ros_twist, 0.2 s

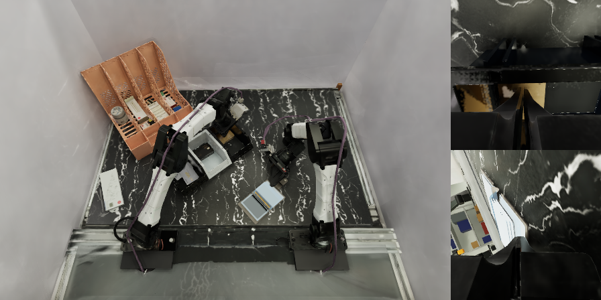R 227 -162 12, -50 70 -51, 31 -40 -86, 0. L 458 26 35, 24 -31 -92, -80 -61 0, 0. Camera -182 10 962, 51 1 -86, 0 -100 -2

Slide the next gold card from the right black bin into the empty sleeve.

right_twist: {linear: {x: 0.000, y: 0.000, z: 0.000}, angular: {x: 0.00, y: 0.00, z: 0.00}}
right_gripper: {position: 0.000}
left_twist: {linear: {x: -0.012, y: -0.009, z: 0.001}, angular: {x: 0.00, y: 0.00, z: 0.00}}
left_gripper: {position: 0.000}
